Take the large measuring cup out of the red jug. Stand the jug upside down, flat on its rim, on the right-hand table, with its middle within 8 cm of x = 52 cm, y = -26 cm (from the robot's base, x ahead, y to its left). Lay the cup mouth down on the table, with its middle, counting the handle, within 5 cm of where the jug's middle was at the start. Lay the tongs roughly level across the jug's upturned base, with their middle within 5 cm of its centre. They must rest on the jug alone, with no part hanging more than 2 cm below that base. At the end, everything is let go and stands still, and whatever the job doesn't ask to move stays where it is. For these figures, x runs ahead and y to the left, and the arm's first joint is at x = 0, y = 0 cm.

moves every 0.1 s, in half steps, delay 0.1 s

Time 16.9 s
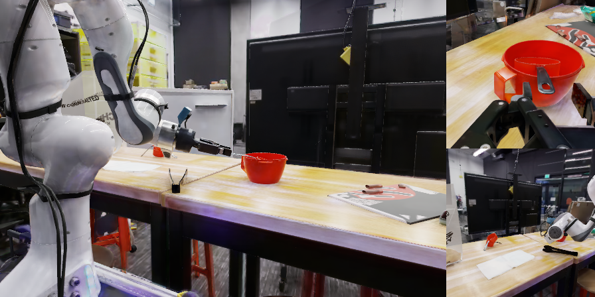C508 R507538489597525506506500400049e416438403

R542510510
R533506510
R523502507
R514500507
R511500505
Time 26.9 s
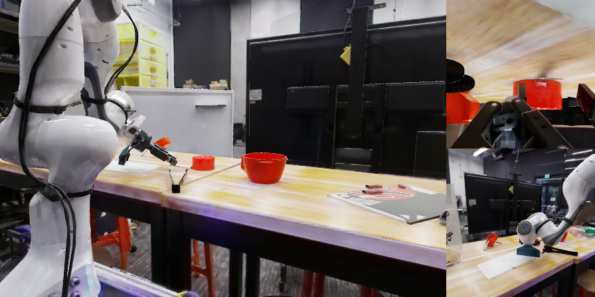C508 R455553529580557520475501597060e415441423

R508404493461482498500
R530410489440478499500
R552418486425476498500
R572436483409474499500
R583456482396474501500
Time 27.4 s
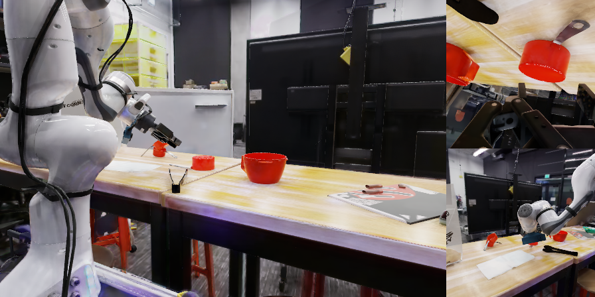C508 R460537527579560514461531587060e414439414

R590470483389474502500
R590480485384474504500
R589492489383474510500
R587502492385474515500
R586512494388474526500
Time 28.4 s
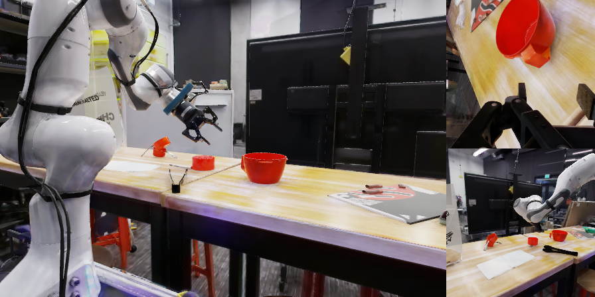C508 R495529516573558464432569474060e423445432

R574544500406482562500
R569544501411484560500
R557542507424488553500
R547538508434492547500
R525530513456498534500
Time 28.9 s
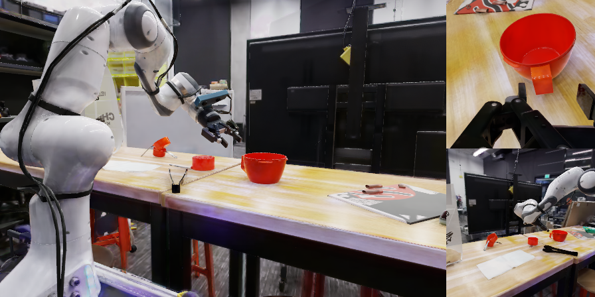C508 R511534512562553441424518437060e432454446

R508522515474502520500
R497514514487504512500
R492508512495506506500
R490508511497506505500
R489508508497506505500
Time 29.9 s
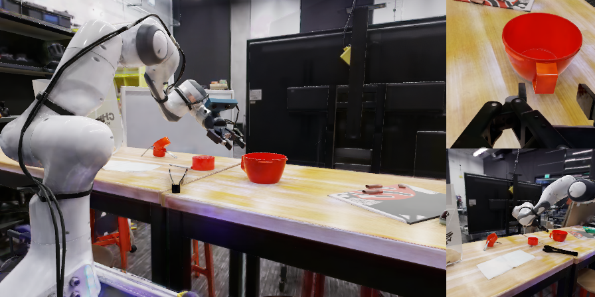C508 R513538514556550433424499436060e436462455

hold
R500498496
R500498496
R500498496
R500498496
R500498496
R500498496
R500498496
R500498496
R500498496
R500500496
R500502496
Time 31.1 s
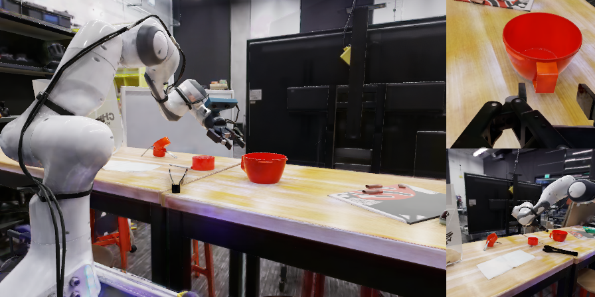C508 R513537514556550433423500436060e436462455

R500502496
hold
hold
hold
hold
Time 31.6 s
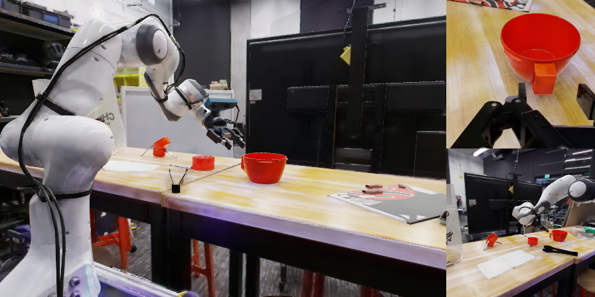C508 R513537514555550433423500436060e436462455

hold
R501502503
R506510496
R511520488
R520532474500496500500
R527540464
R532540458
R536536455
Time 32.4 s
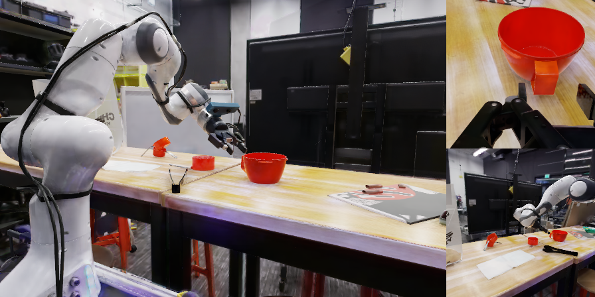C508 R515542510555551434423499436060e437461453

R536528460
R535520466499494497500
R528512476499494497500
R524506483499496497500
R518500491
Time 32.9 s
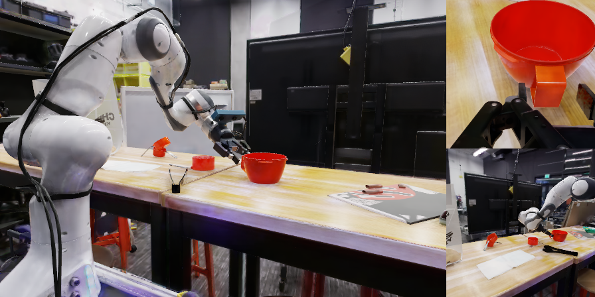C508 R519549503555551434424499436060e439460451

R515496497500496496500
R512496499500496496500
R512494499498496495500
R512494499497496496500
R513494502
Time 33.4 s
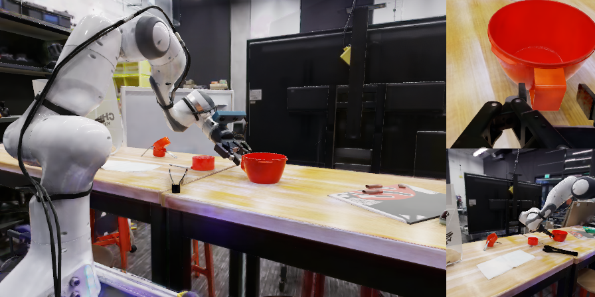C508 R520549502555551434424499435060e439459450

R510496503
R505496503
R504498502
R499498502
hold
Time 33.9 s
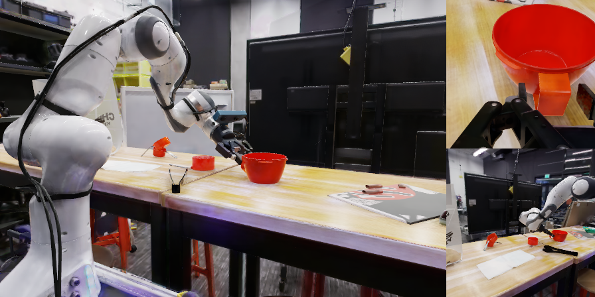C508 R521548502557550435424500435060e439459450

hold
hold
hold
hold
R500500500500500500460
R500500500500500500460
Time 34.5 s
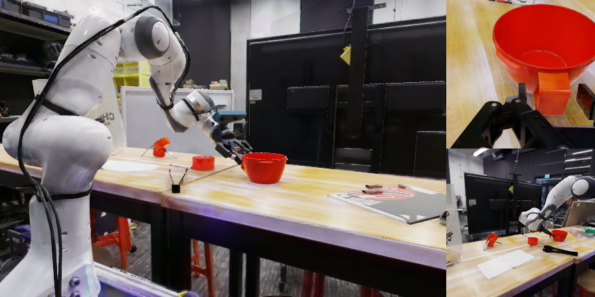C508 R521548503557550435425500434058e439459450

R500500500500500500460
R500500500500500500460
R500500500500500500463
R500500500500500500469
R500500500500500500469
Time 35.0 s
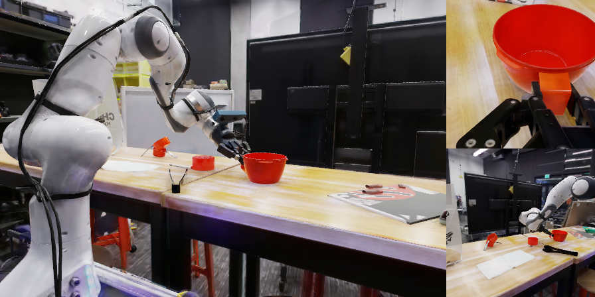C508 R521548503557550435425500434031e438459450

R500500500500500500469
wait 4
R500486500
R500472500503500499490
R503456499510504489490
R503442495518508482490
R505438489532516467490
R506440483546522454490
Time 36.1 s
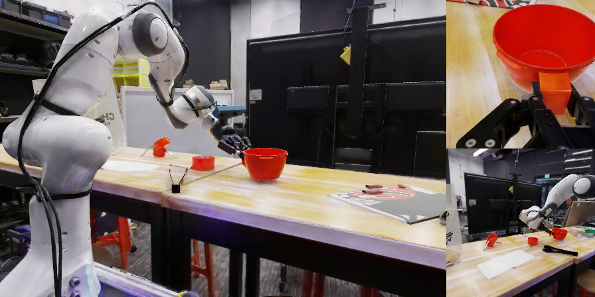C508 R522543503558551436424506436031e437457448

R507450477560528439490
R506456474569532430490
R506462470575536423490
R506464470578538421490
R506466470581538420490
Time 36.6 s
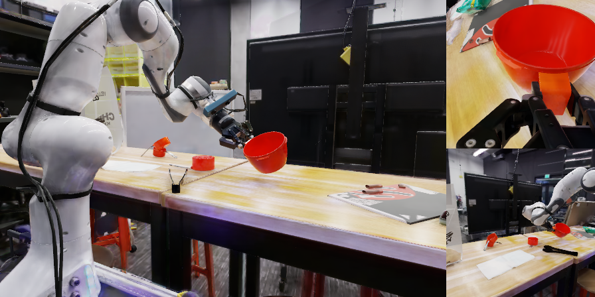C508 R525534500566549444426556462030e433451440

R506466471581536420490
R507468472584536424490
R507470472587534425490
R509474473593532431490
R509478473596530434490
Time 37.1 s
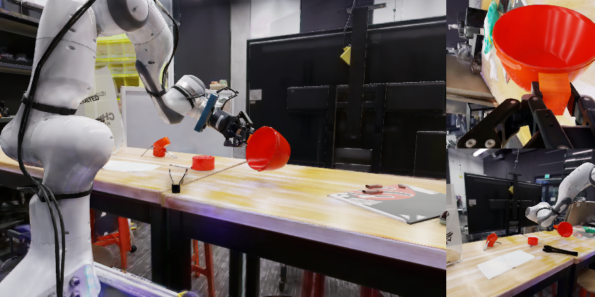C508 R527529496577541450461591515030e430446433

R509480473601526439490
R507482472601524442490
R507484472603522442490
R507484472603522442490
R507486472602522444490
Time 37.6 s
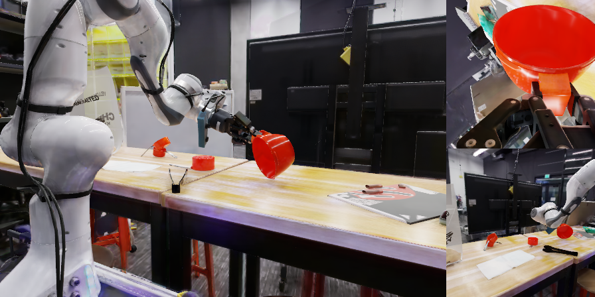C508 R530527492585537462501571571030e427443425

R509488473601520446490
R507494477592518452490
R508500479582516458490
R503510486562512471490
R499516493548510481490
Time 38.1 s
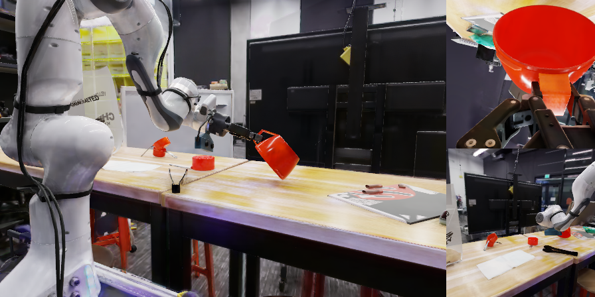C508 R531527488591529470525518595030e425441419

R489524499531506496490
R483530507521504504490
R471536512516502513490
R459548515514502521490
R450560515515502528490
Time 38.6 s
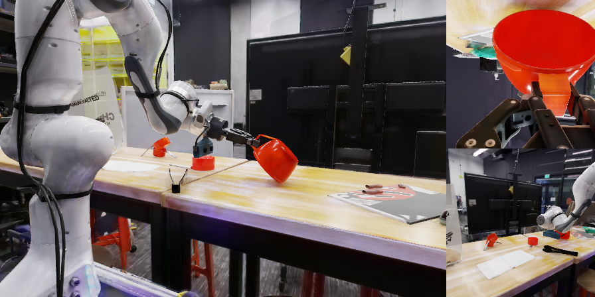C508 R528531488591531473528502596031e425441419

R446566513513504531490
R449568512512504533490
R453568510511502532490
R458568508508502533490
R462568508508502533490
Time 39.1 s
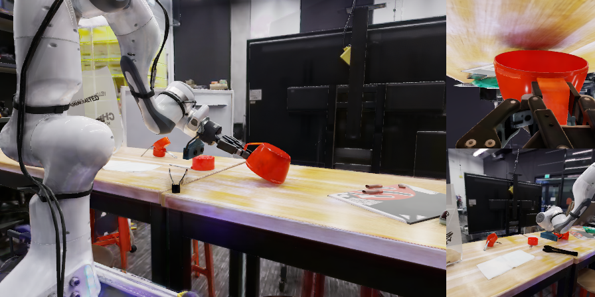C508 R520542491584548476528499596031e425441418

R470566507509502531490
R477562506508502529490
R485554503507502526490
R489548504504504522490
R495540502503504517490
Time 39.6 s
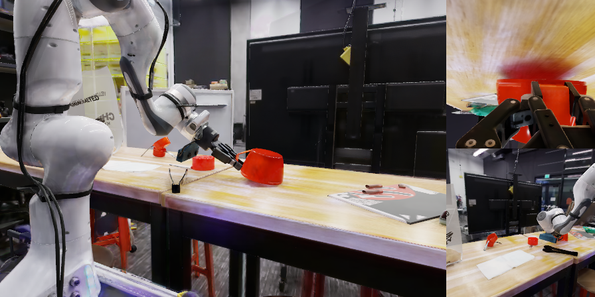C508 R515551492576561479527499596031e425441418

R496534503502504514490
R499526502501504512490
R502520501500504509490
R504516502501504507490
R504514502501504507490
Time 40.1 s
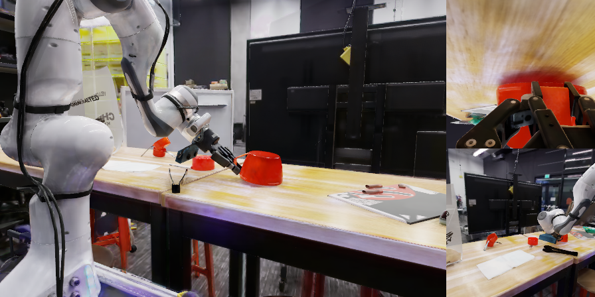C508 R514554492573565480528499596031e426441419

R504514502499504506490
R504514502499504506490
R504512502
R505508503
R505504503
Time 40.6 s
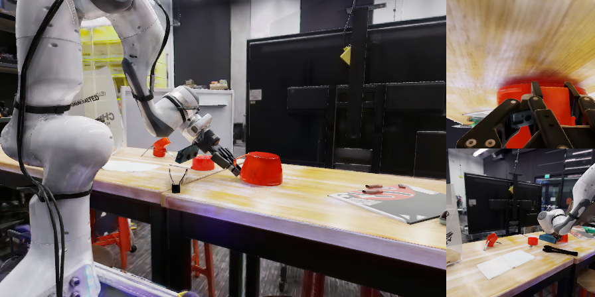C508 R514556492571567479529500596030e426441419

R505500503
R503498504
R501496503
R501494503
R499494502
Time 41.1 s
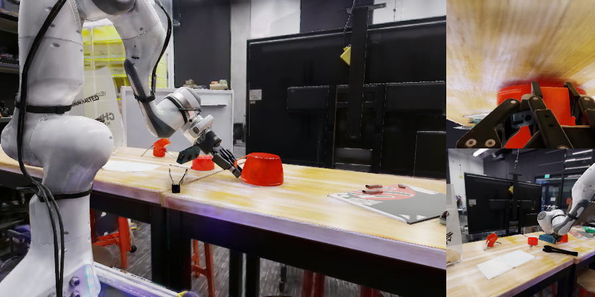C508 R514557492571567478530500596030e427441421

R499494502
R499494502
R499494502
R499494502
R499494502
R500496500
R499496497
R499496497
R499496497
R499496497
R499496497
R500496496501500498540
R500498496501500498540
R500498496501500498540
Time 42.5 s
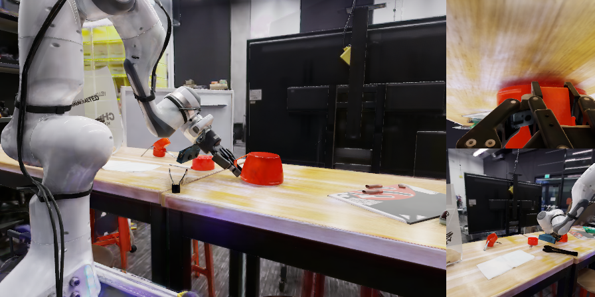C508 R514556493571567478529500596035e427441421

R500500496500500500539
R500502496498500499529
R498504495498500499520
R498504495498500499511
R499504497
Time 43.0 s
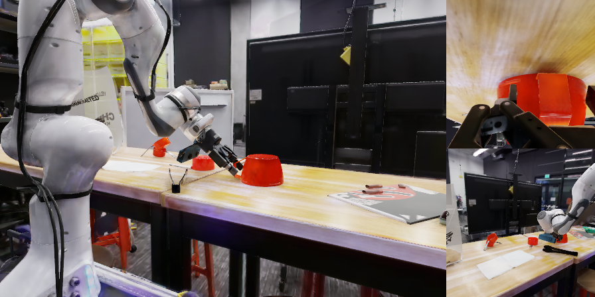C508 R515556492571567478529500596077e426441420

hold
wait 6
R489492504
R478482507
R462462512503500504500
R450444515504500504500
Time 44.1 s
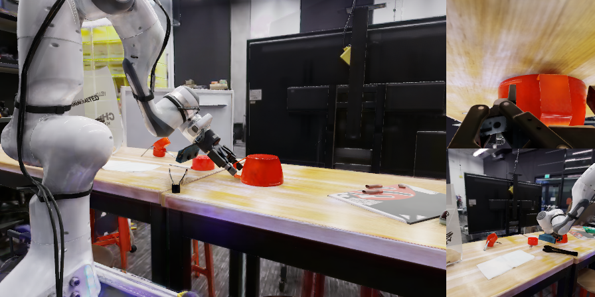C508 R513555493572566478529501596078e426441419

R433428513508506511500
R422420508508510515500
R413422499513520522500
R411426493520528528500
R412440483527540531500
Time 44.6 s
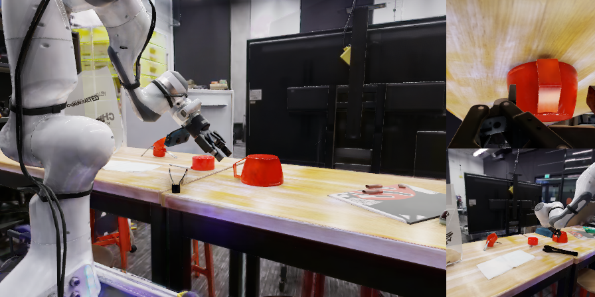C508 R502543494566571477536496593078e421439411

R415452477532550534500
R416464471536558536500
R417470469540564536500
R417472469543568535500
R418474467543570535500
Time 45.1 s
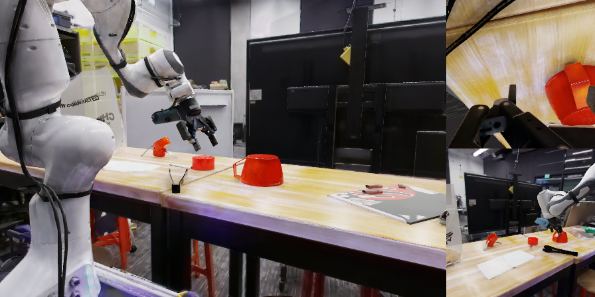C508 R486536489543587475565489575078e416438400

R417474465545572536500
R416476462545572536500
R421478462543568535500
R424478464541566534500
R433480468537556530500
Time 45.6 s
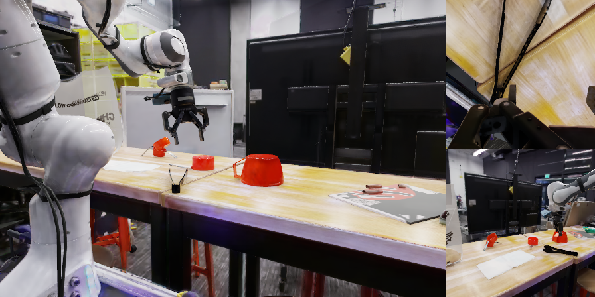C508 R472531483515598486592491538078e412440387

R440482472532550525500
R457488483524534519500
R471492492516522513500
R484496501511512510500
R490498506509508509500
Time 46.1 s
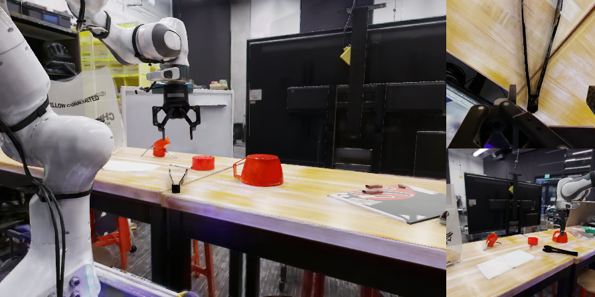C508 R464529478504600497599497515078e407443375

R494498508507506508500
R495498509507506508500
R498498508506504505500
R499496506505502503500
R501496507
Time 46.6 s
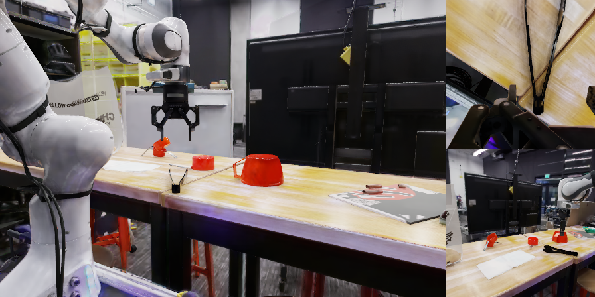C508 R463529478500600499599500512078e407443374

R499498506
R500500504
hold
hold
hold
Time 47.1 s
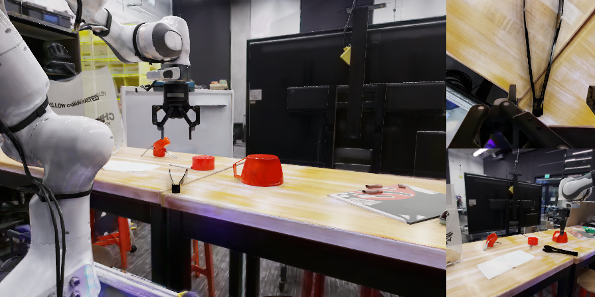C508 R464529479500600500599500512078e407443374

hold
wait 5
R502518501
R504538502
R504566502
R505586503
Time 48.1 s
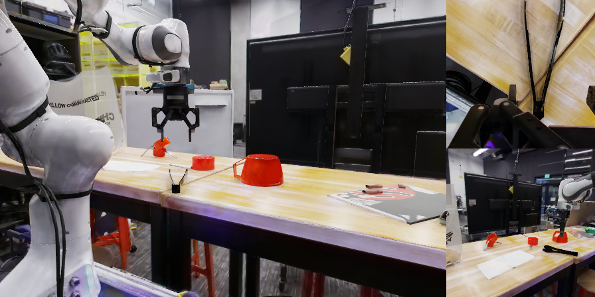C508 R463531479500600501599500512078e408443375

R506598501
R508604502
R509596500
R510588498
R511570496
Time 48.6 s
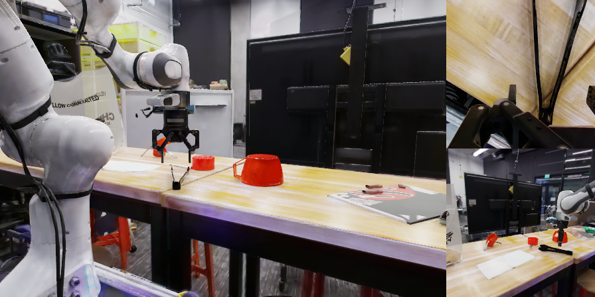C508 R463549480500600501599500512078e410441380

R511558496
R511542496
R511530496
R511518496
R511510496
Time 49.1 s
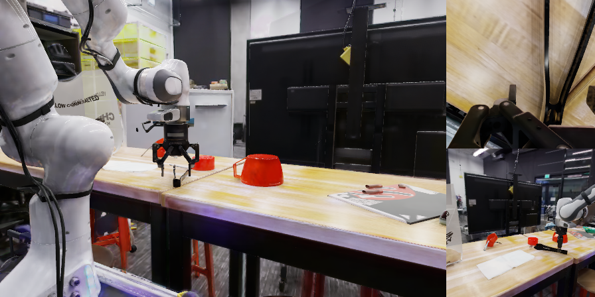C508 R463558480500600501599500512078e412440385

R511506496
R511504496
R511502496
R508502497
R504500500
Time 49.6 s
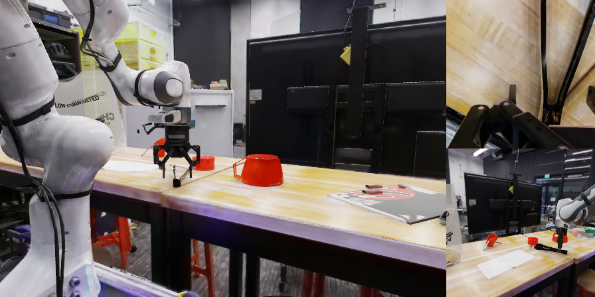C508 R464559480500600501599500511078e412440386

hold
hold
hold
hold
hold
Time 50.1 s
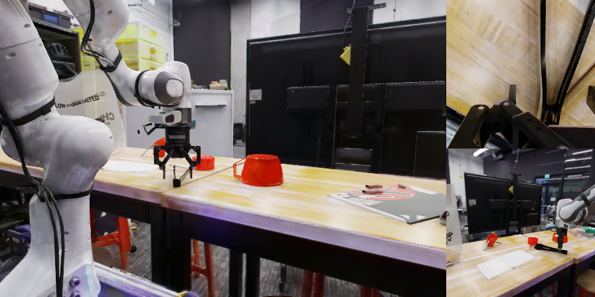C508 R464559480500600500599500512078e412440386

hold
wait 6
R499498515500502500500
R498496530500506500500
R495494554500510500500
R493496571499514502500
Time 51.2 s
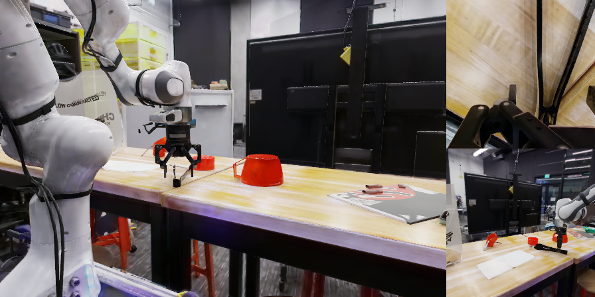C508 R465558482501600500599499512078e413439388

R489500575499514502500
R488506572500512504500
R487510561500508504500
R488510550502506505500
R489508535502506505500
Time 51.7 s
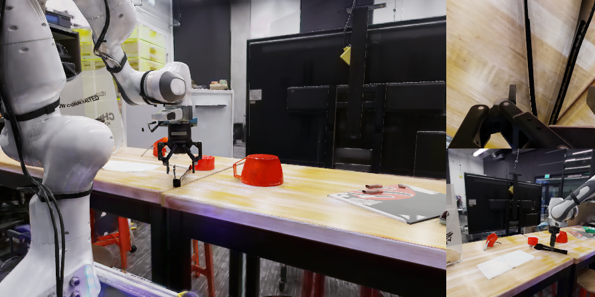C508 R465558492502600499600498508078e415438397

R488504523503506504500
R488502514503506504500
R487500512503504504500
R488498510503504504500
R488498510503504504500
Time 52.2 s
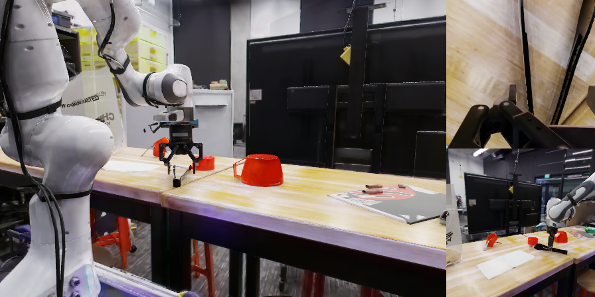C508 R465559494502600498600498507078e417438400

R489498508503504504500
R493500505
R496500503
hold
hold
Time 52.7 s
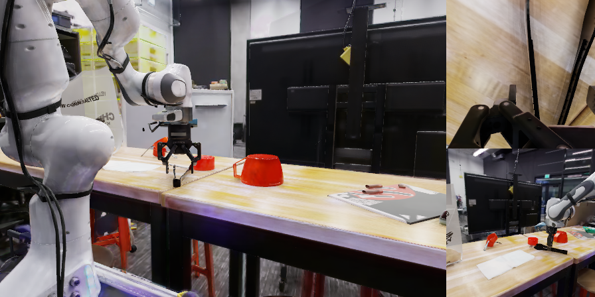C508 R463559496500600500600500505078e417438400

hold
hold
hold
hold
hold
hold
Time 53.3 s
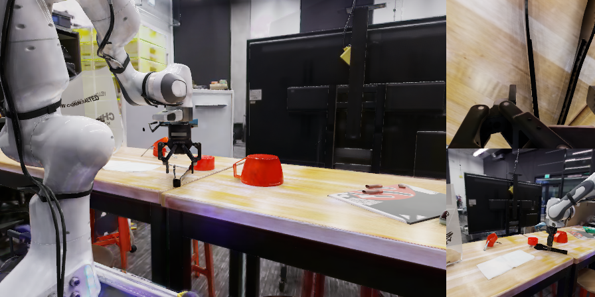C508 R463559496500600500600500505078e417438400

R500500500500500500460
R500500500500500500460
R500500500500500500460
R501500498500500500460
R501500498500500500460
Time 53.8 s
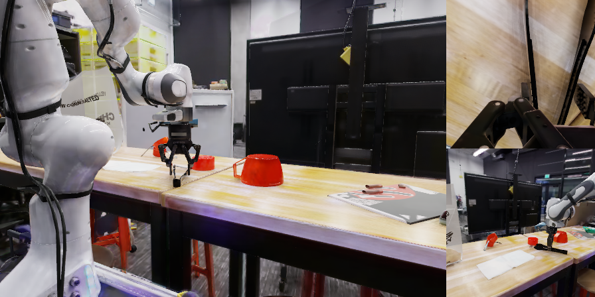C508 R463559496500600500600500505050e417438400

R501500498500500500460
R499502497500500500464
R497504496500500500474
R497504496500500500478
R497504496500500500478
